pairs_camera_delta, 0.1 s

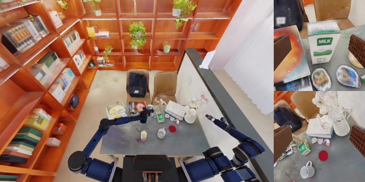R 583 214 841, 0 -18 98, 85 52 9, 75. L 153 206 1309, 28 -25 93, 95 23 -22, 75. Camera 1256, -2 -66 -75

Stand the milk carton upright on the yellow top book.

L: position x=+2 y=+0 z=+4 rotation rx=+0.0 ry=-0.4 rz=-0.5
